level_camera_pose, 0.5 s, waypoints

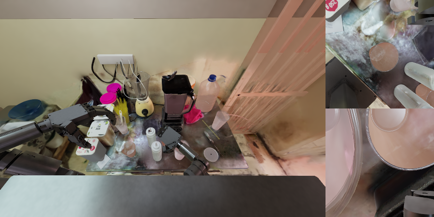R 42 713 333, 18 97 14, 27 9 -96, 94, tips -59 -41 149, -87 -146 147, -63 -167 144, -6 -90 64. L -288 433 242, 23 92 -32, 29 25 92, 115, tips -61 53 145, -88 181 129, -68 210 123, -11 105 32. Base. Head 0 49. Camera 818, 0 75 66, 100 0 0
R511678333518597514527509404094t500500500i500500500m500500500r500500500 L428608311523592468529525592115t500500500i500500500m500500500r500500500 B500500500 E500500

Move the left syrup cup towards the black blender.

R510650335518598512520508402097 L428608311523592468529525592118t500501500
